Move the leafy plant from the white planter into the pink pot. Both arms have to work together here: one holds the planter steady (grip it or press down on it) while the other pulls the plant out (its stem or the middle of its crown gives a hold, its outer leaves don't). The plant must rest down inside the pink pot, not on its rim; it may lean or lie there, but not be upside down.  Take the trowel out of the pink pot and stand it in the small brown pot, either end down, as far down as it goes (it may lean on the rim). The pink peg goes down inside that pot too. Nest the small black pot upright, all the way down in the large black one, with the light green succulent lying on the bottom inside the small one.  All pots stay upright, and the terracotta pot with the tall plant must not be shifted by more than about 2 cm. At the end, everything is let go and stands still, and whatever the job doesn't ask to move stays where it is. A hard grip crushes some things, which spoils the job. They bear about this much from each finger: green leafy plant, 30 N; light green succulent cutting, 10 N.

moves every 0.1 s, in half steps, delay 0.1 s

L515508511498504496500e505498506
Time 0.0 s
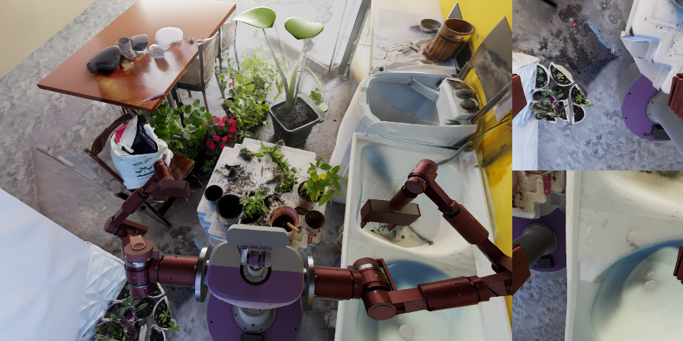C556 R617742345500600499599500488092e683695292 L407799403497600500600503493092e353780363

L558530543495512488500e516494521
L597556578494518480500e529488536
L615572596494522476500e538486545
L609576601498520478500e542482546
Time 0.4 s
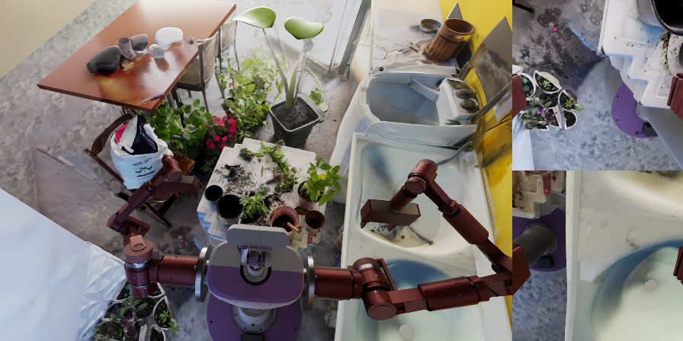C556 R617742345500600499599500488092e683695292 L424811418511599495598488483092e357779368

L586566591503514484500e536484539
L551540560503508492500e524488526
L520512524e511494511
L505500506
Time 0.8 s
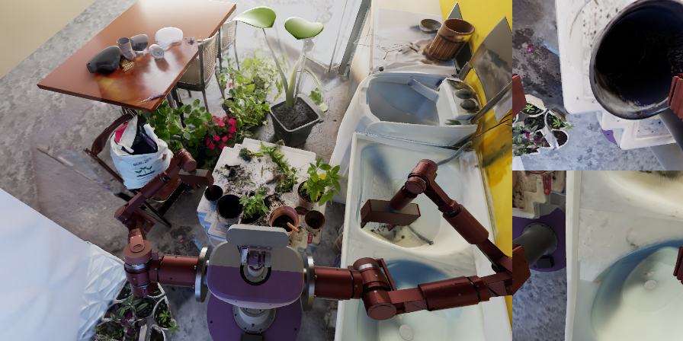C556 R617742345500600499599500488092e683695292 L436821431518598494595481477092e362777373

L502496502
L502496502
L502498502
L502498502
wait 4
R497506506e497494508
R482524526497498494500e489476535
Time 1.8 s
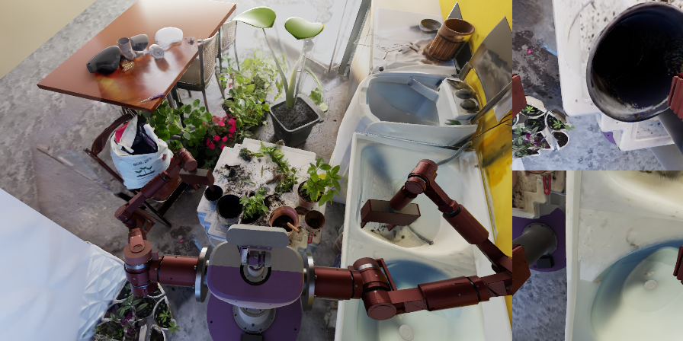C556 R616744347500600498599500488092e681692298 L436820431518598495595481476092e362776374

R464552545495496488500e476454572
R447582557493492485500e461448608
R427608559491486487500e448456639
R408630546489480491500e436478660
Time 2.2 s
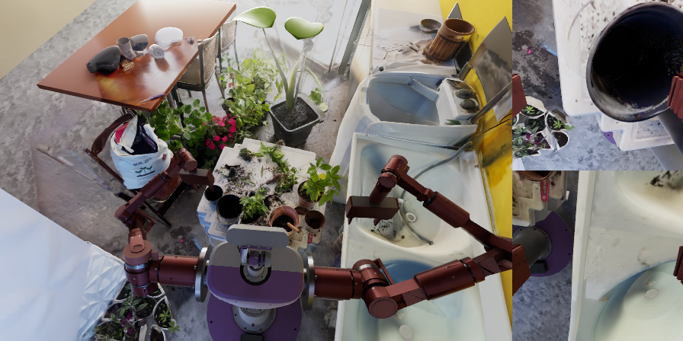C556 R602763359509599494599490495092e672687320 L436820431518598495595481476092e362776374

R392648524488474495500e423504673
R379654497486470501500e415532670
R377642469485468507500e415554652
R385620450487472511500e422562621
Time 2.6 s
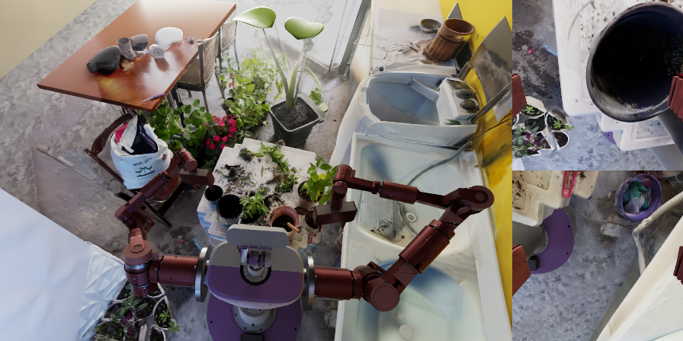C556 R580791358510599488599492515092e659690347 L436820431518598495595481476092e362776374

R409590448489480513500e437558588
R447550463491486509500e462538550
R481518486496494502500e484516520
R496504496
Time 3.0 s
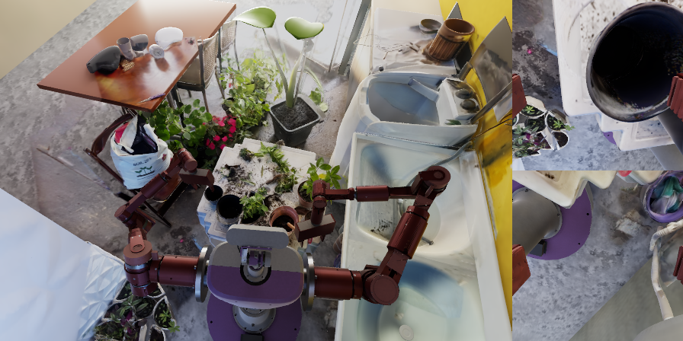C556 R567803351505598483597500526092e649699362 L436820431518598495595481476092e362776374

hold
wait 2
R503514506502502500500e502504500
R510546519508504501500e506516501
R519580530514502503500e510530503
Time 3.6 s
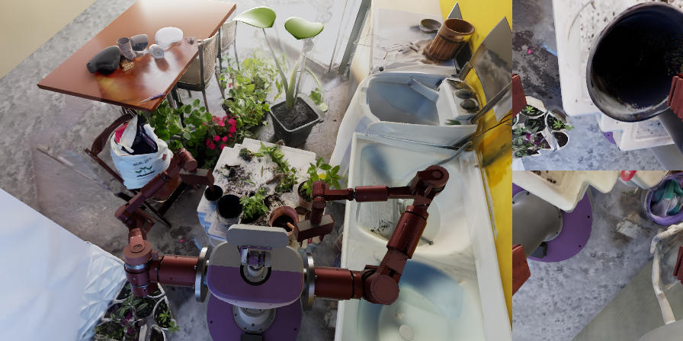C556 R568810354504599488597499525092e650702362 L436820431518598495595481476092e362776374

R525600530518500504500e512538505
R526600522516500505500e512538503
R523582512512498503500e510532503
R514550503508496503500e506520501
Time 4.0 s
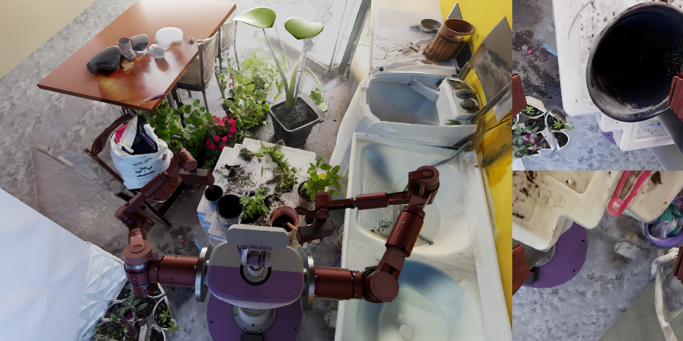C556 R573828359501600499597500526092e652707363 L436820431518598495595481476092e362776374

R506518499e504508500
hold
hold
hold
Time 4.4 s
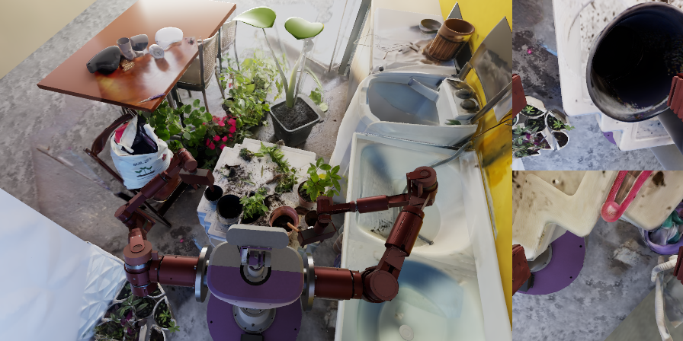C556 R573830359500600500597500526092e652709363 L436820431518598495595481476092e362776374

hold
R500512498502504500460 L500506500500500500460
R502524498504506500460 L500512500500500500460
R504526496504504500471 L502514500500500500460
R502518496502504500484 L502512500500500500472
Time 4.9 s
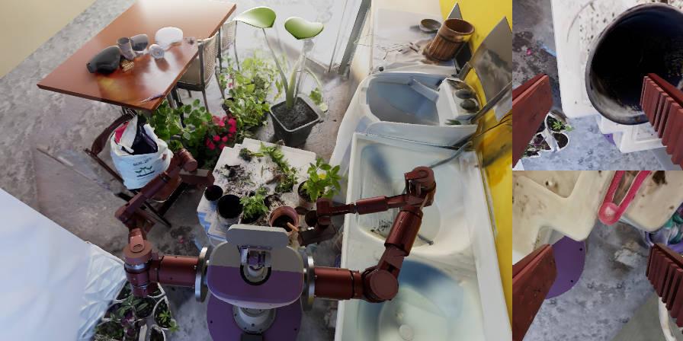C556 R574834358500600503598499522045e651710364 L436822431519598495595481476035e362777373

R500516502506506501494e485494509 L500512500500500500490
R501518508510510501500e483492512 L500514500
R503516510510510501500 L500514500
R501516508508508501500 L500512500
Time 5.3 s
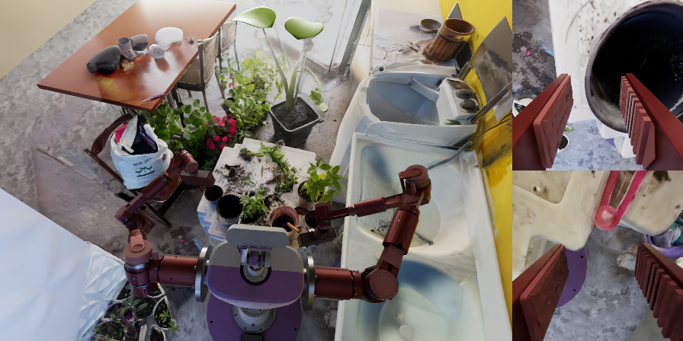C556 R574837360500600509599499515041e649711366 L436824431519598495595481476030e363778373

R500508502504504500500 L500506500
R500508502504504500500e485494509 L500508500
R501510506508508501500e481496512 L500510500
R501510508508508501500 L498510500
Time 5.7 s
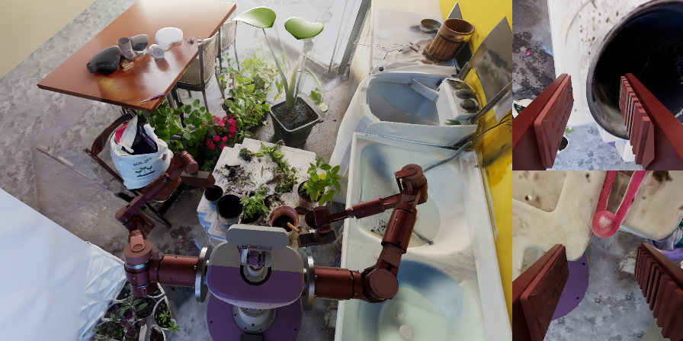C556 R574839360500599513600499510041e648712367 L436826431519598495595481476029e363778372

R501510506506506499500 L500508500
R500510504506504499500 L500508500
R498508504504504502500 L500508500
R500506502502504500500e487494507 L500506498
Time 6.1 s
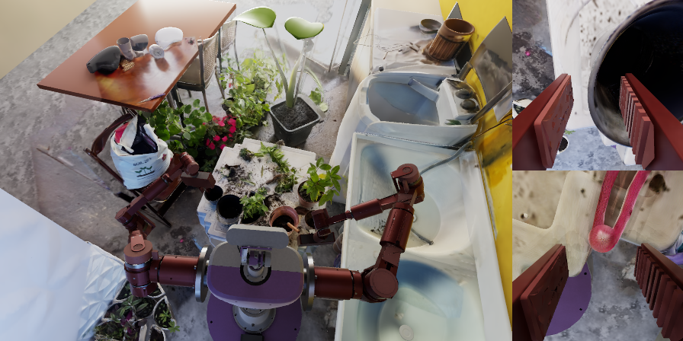C556 R574841362500598517600499506041e646713369 L436828431519598495595481476029e363779372

R500506502504504500500e481492512 L500504500
R500506504504502500500 L500504500
R500504502504502500500 L500504500
R500504502504504502500 L500506500
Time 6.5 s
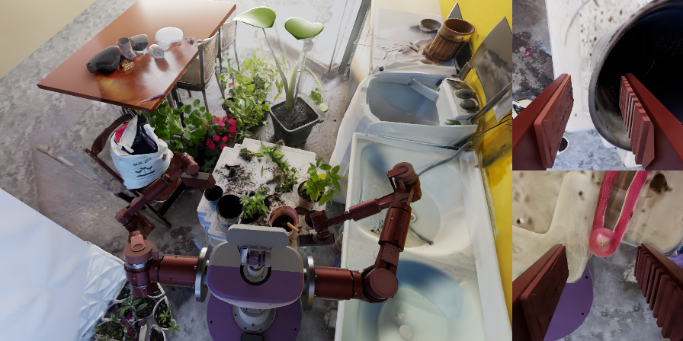C556 R574842363500598521600499503041e643714370 L436829431519598495595481476029e363779372

R500506502 L500506500
R500504502502504500500e485494507
R500504502e481492510 L500502500
R500504504504502500500 L500504500
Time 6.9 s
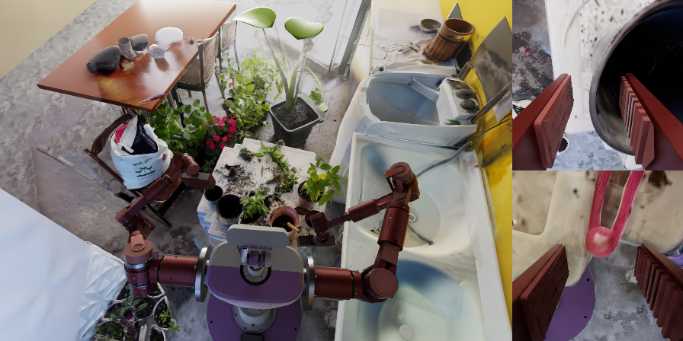C556 R574843363501598522600499500041e642714371 L436830431519598495595481476029e363780371

R500504504 L500504500
R500504502502502500500 L500504500
R500504502 L500504500
R500504502502502500500e485494507 L500504500
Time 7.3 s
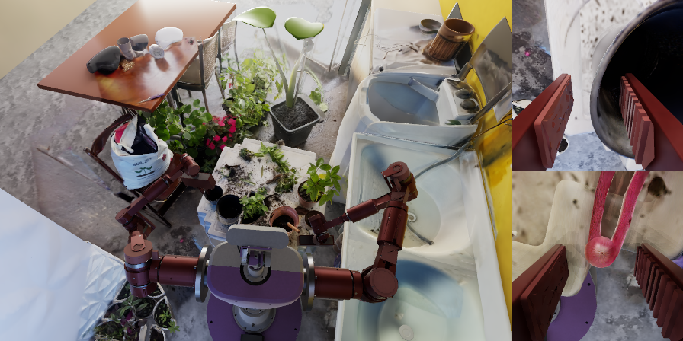C556 R574844363501597524600499498041e640714372 L436830431519598495595481476029e363780371

R500504502504504500500e481494510 L500504500
R500504502 L500504500
hold
hold
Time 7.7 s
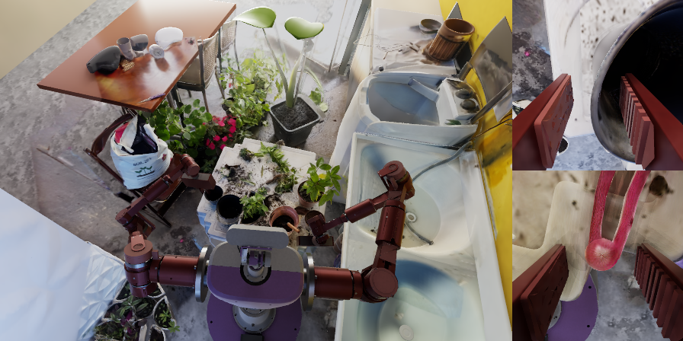C556 R574845364501597525600499497041e639714373 L436831431519598495595481476029e363780371

hold
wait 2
R500500500500500502471 L500500500500500500471
R500500500500500500471 L500502500500500500471
R500500500500500500490 L500500500500500500494
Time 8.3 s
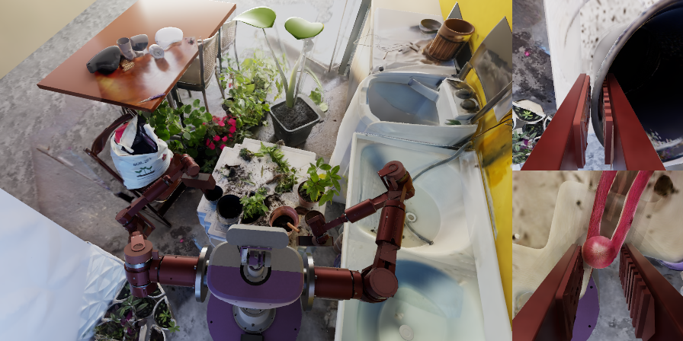C556 R574845364501597526600500497021e639714373 L436831431519598495595481476003e363780371

R500500500500500500492
R500500502500502500492
R500500500500500500492
R499492494496494500490 L500488500
R499484490490488499490 L500476500
R499480488486486499490 L500472500
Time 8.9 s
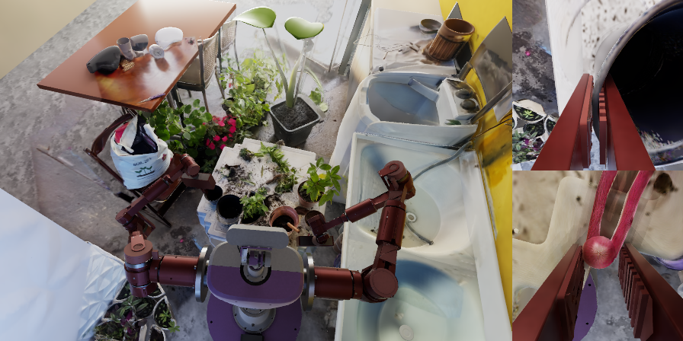C556 R574843362500598521600499502021e639711372 L436830431518598495595481476003e363779372

R499482492488490499490 L500476500
R499482494490490499490e491456493 L500476500
R499480490488488499490e489454491 L500474500
R499478490488488499490 L500472500
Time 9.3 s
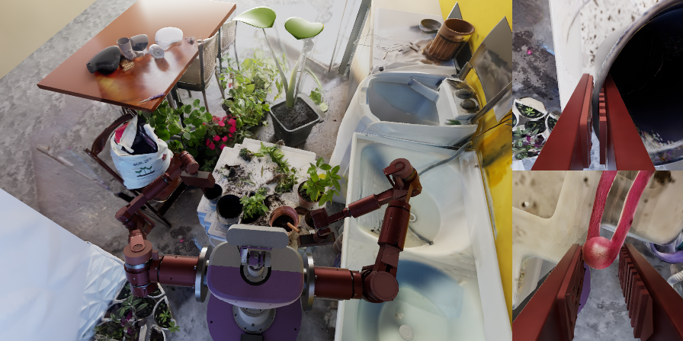C556 R574839360499599512599499512021e639703370 L436824431518598494595481476003e363777373

R499482492490490499490 L500476500
R499478494492494499490 L500476502
R499474494494494501490 L500474502
R502472496494494501490 L500472500
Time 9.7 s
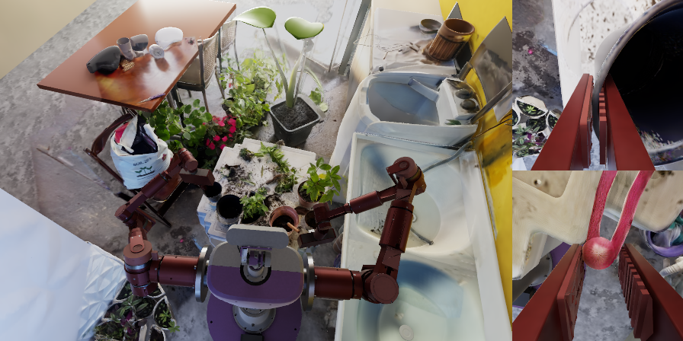C556 R574834358500600504598499520021e639696368 L436818431518598494595481476003e363775375

R500474498494494499490e495466488 L500474500
R500474498e491466489 L500474500
R500474500 L500474500
R500474502 L502474500
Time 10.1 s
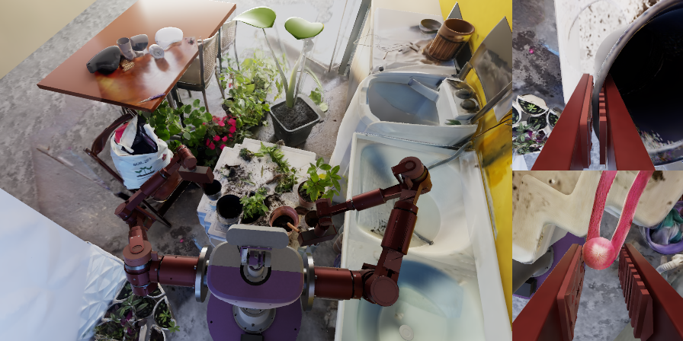C556 R574829357500600502598499522021e640690364 L436813431518598494595481476003e363773377

R500474502 L502474500
R500472502 L500474502
R500472500e500468482 L500474502
R500472500e498468482 L500474500
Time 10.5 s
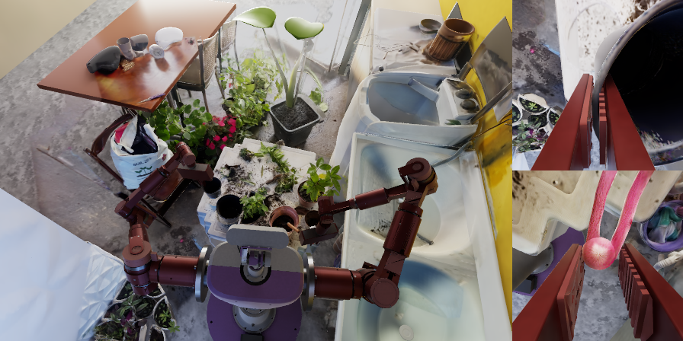C556 R574822358500600502598500522021e641686361 L436807431518598495595481476003e364771378

R500472502 L500474500
R500474502 L500474500
R500474502 L500474500
R500472502 L500474500
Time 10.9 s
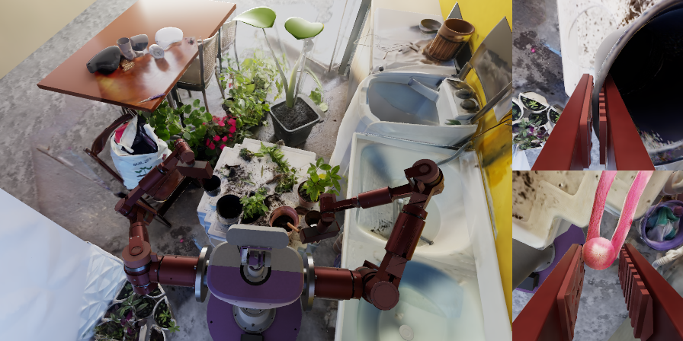C556 R574817357501600502598499522021e642681357 L436802431518598494595481476003e364769380

R500472500e500472480 L500474500
R498486500e495480488 L500486502
R498496502 L500496502
hold
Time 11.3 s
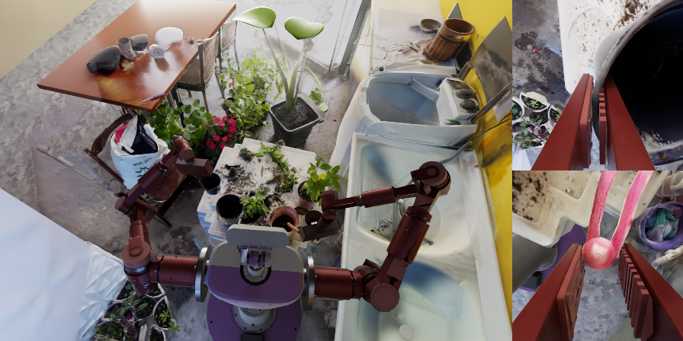C556 R574814358500600503598500522021e642678355 L436799431518598495595481475003e368768382

hold
L557506459500516500499e527510510
L654518374500544500499e576528523
L662518351500550500499e588530524
L576508423500526500499e545514512
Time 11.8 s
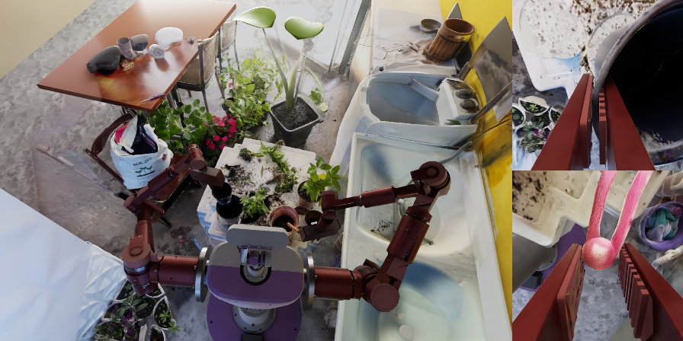C556 R574814358500600503598500522021e642678355 L462801409517598490585481451003e375771384

L513500487
hold
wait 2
R501500506500498500490e504502498
R504502522502490502490e510504497
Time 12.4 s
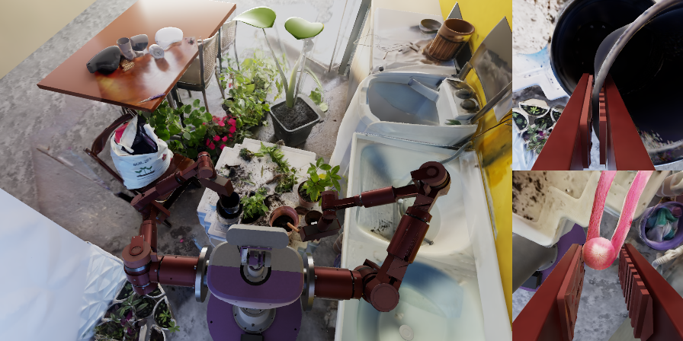C556 R574814359500600503597499524021e643678354 L463801409516598490585481451003e379772385

R506504540506482503490e515506493
R511506555508476503490e519510492
R516508565510472501490e521512492
R522506566512470499490e523512490
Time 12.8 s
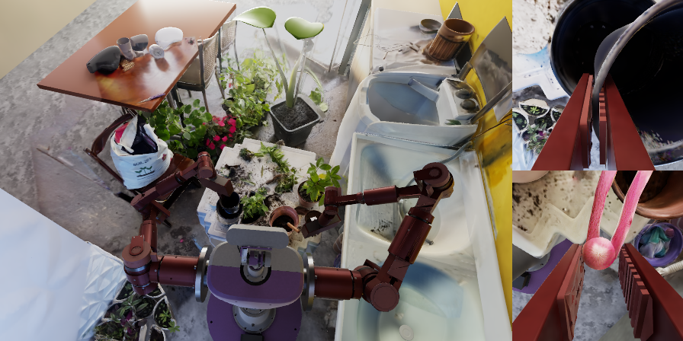C556 R576815371497600509590498544021e647680353 L463801409516598490585481451003e379772385

R524506564510470499490e523510490
R525506558508476499490e521510490
R522504544508482499490e515508493
R512502525506488499490e510504495
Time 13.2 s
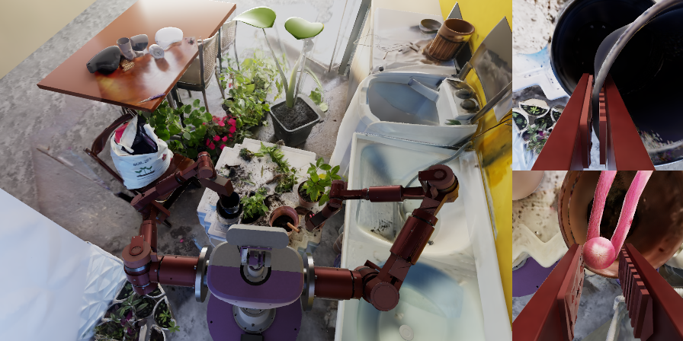C556 R581816382496599515581495559021e650682352 L463801409516598490585481451003e379772385

R505502510e502502500
hold
hold
hold
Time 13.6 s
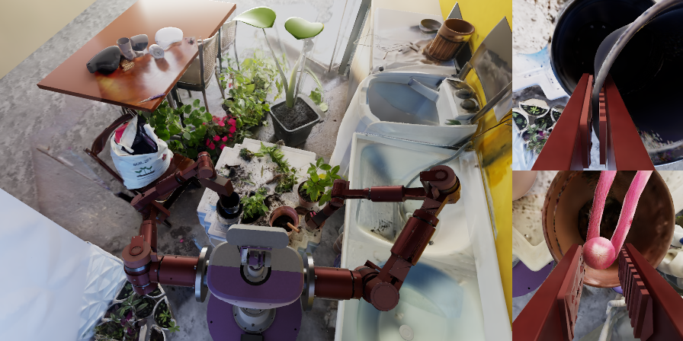C556 R581817383496599515580494559021e651683351 L463802409517598490585481451003e378773385

hold
R500508502 L500512500
R502514502 L500524500
R502516500 L500530500
R500516502 L500528500
R500510502 L500516498
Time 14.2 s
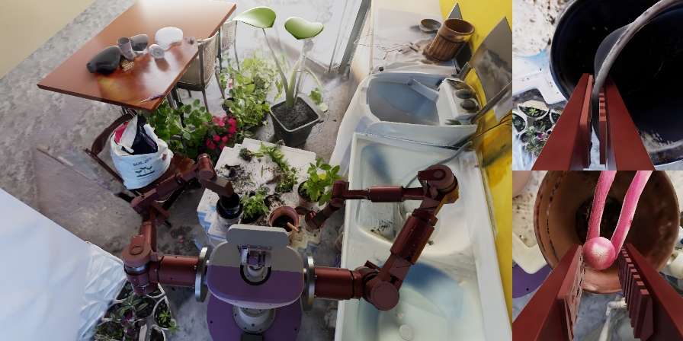C556 R582819383495599516580494559021e651684352 L463806409517598490585481451003e378774383

R502510500 L500516500
R502514500e487498511 L500524500
R500516502e485498513 L500528498
R500516502 L498528500
